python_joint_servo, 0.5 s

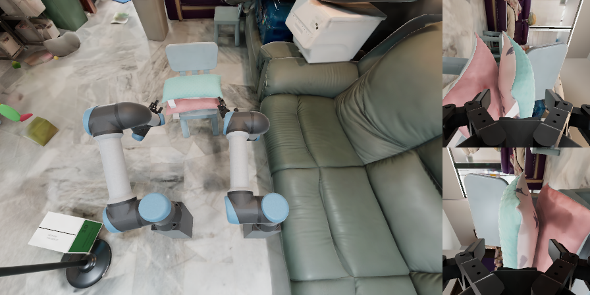R joints -179 -7 75 -249 -66 90, 792 -3 426, 90 43 3, 3 0 -100, 85. L joints -166 -28 85 -61 126 87, 776 426 411, 92 -38 6, -5 3 100, 74. Camera -181 -29 1494, 49 1 -87, 1 -100 0
right.servo_j([-3.128, -0.131, 1.304, -4.344, -1.144, 1.577])
right.gripper.move(0.085)
left.servo_j([-2.900, -0.490, 1.481, -1.058, 2.202, 1.526])
left.gripper.move(0.074)

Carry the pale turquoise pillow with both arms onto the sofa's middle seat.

right.servo_j([-3.122, -0.083, 1.150, -4.236, -1.150, 1.577])
left.servo_j([-2.934, -0.450, 1.390, -0.997, 2.167, 1.530])
